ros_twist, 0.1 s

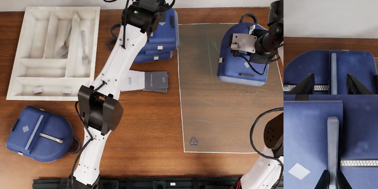R 477 -289 175, 31 -1 -95, 95 -10 31, 9. L 598 68 236, 74 2 -67, 6 -100 3, 37. Camera 59 55 896, 32 3 -95, 5 -100 -2

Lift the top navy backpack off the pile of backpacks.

right_twist: {linear: {x: 0.050, y: -0.070, z: -0.005}, angular: {x: -0.03, y: -0.06, z: 0.07}}
right_gripper: {position: 0.000}
left_twist: {linear: {x: -0.001, y: 0.004, z: 0.007}, angular: {x: 0.00, y: 0.00, z: 0.00}}
left_gripper: {position: 0.037}
